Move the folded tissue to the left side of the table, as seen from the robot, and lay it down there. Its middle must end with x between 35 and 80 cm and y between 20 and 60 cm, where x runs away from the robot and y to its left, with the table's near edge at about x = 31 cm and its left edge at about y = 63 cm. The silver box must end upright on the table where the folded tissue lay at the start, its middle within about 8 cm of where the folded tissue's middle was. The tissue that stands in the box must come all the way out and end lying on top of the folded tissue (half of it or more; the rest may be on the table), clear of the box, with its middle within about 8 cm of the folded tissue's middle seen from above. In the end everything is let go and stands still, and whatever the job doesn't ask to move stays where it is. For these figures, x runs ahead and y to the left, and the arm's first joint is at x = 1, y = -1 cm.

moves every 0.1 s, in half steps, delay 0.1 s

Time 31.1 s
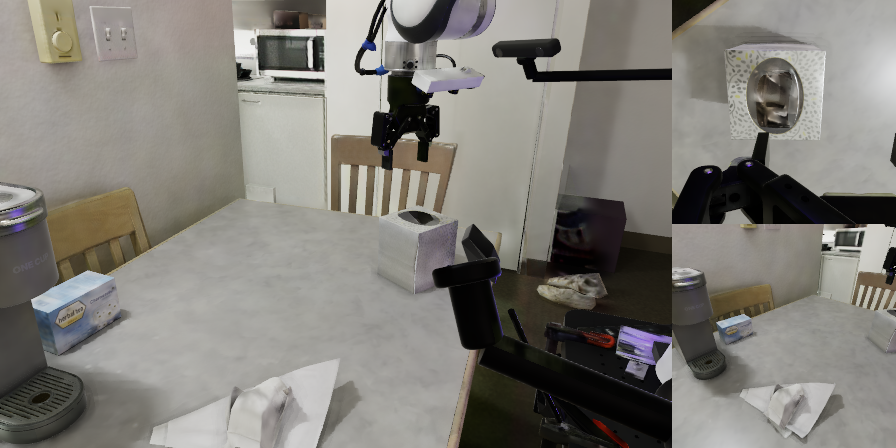C521 R531565484500600500421500439087e608451406

hold
hold
hold
hold
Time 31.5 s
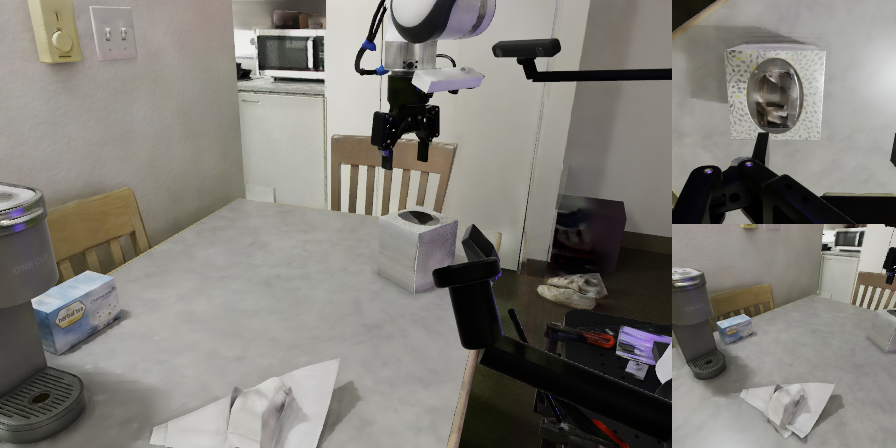C521 R531565484500600500421500439087e608451406

done
